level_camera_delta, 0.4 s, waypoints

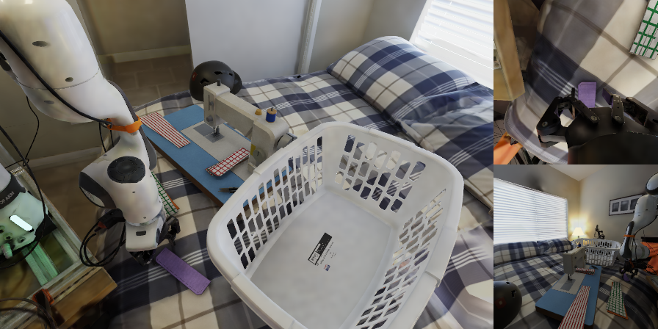R -229 711 358, 0 100 0, 59 0 80, 66. Camera 732, 1 70 71, 100 -2 0

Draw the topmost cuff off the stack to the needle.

R513470524500484501499
